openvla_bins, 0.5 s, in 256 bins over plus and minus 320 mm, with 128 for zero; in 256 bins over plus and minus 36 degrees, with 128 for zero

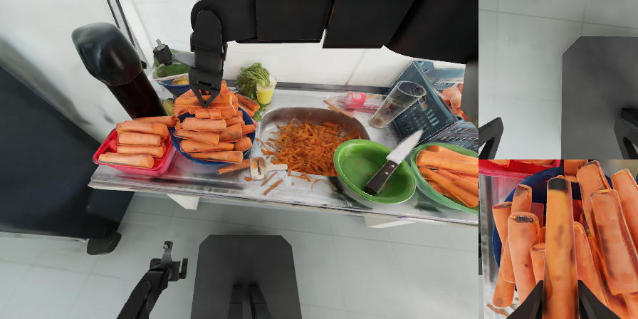R -89 -159 402, -24 49 84, 3 -86 51, 30. L -282 452 667, 1 26 96, 100 0 -1, 99. Base. Camera 477, -1 -51 -86

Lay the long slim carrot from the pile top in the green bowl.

148 123 111 124 119 114 0 128 128 128 128 128 128 253 128 128 129
